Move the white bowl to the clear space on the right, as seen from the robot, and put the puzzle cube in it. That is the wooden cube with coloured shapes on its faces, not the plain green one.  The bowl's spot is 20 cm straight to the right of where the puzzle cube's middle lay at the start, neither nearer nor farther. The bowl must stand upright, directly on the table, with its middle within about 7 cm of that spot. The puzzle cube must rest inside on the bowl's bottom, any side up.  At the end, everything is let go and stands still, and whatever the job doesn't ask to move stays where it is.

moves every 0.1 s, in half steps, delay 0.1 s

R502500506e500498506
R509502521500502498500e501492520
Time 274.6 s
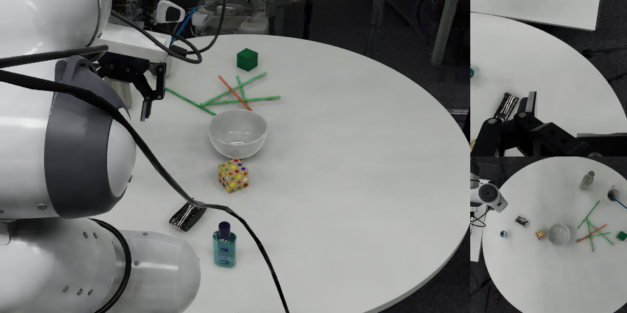C540 R443642437479596481402481508088e446571331

R519504549502504494500e505484544
R531508582501506488500e507476574
R545514615501508484500e511470608
R557522645501510480500e513468639
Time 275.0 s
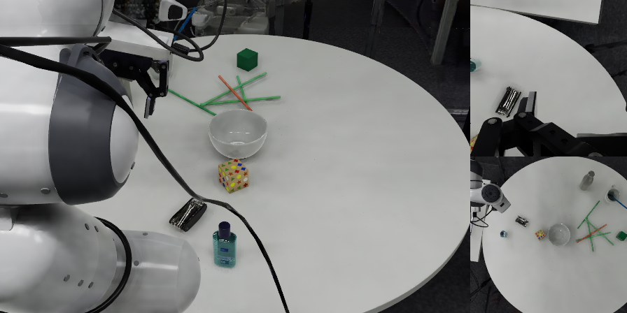C540 R444643443481597483402483510088e446569336

R565536670501512476500e514472667
R572550690500512474500e518482691
R575568706500512474500e519496707
R574586716502510472500e520514719
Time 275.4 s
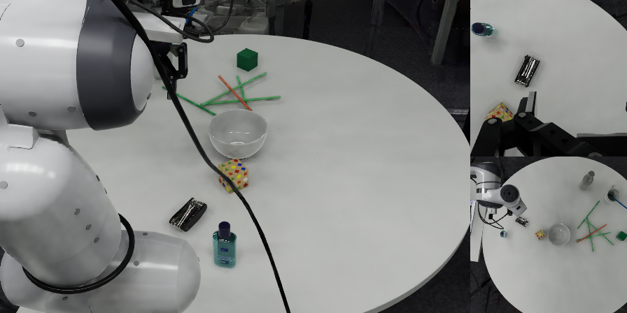C540 R453649465491599486401493514088e448566355

R574604720502510472500e520534723
R572620716504508472500e518554721
R565632710504506474500e517574713
R558642699506504476500e514590699
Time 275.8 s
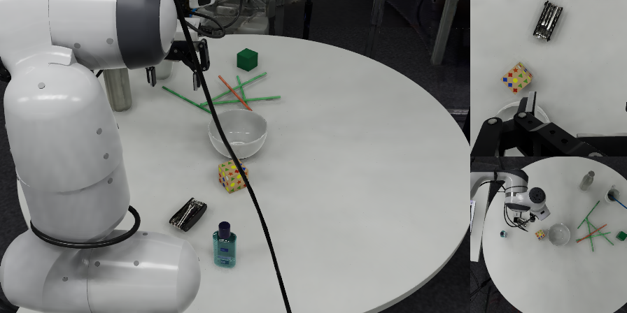C540 R464665494503599488402505519088e451569384

R554646685506504476500e513602684
R548646665509502477500e510610664
R541640648509500479500e509612642
R534626626509500481500e505606618
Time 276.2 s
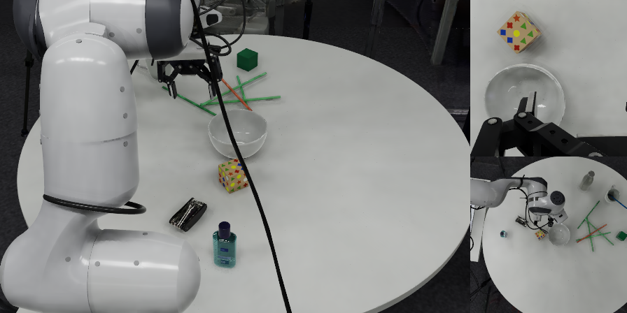C540 R471688517513599491403514520088e453582409

R529606604507500484500e504596594
R523582583507500488500e502580572
R518550563505500490500e499558548
R513522543505500492500e498534528
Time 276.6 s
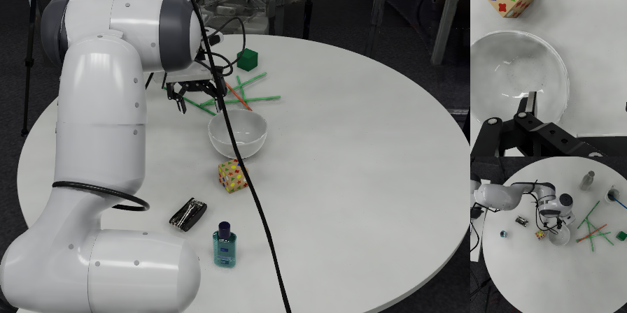C540 R474706529518598493404519519088e454594423

R512500531506500494500
R509490523506502494500
R509488517504502494500
R509492513504502494500
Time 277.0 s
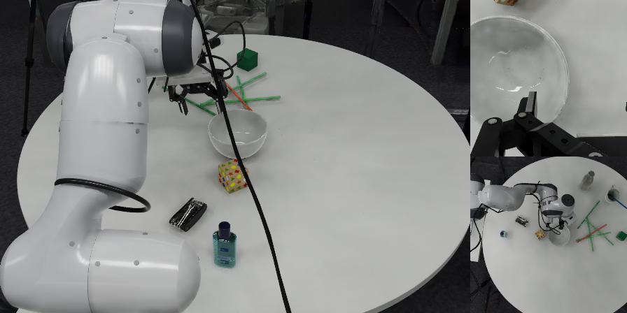C540 R474708533519598494404520519088e454598425

R509494511502500494500
R507498510
R504500506
R502500504
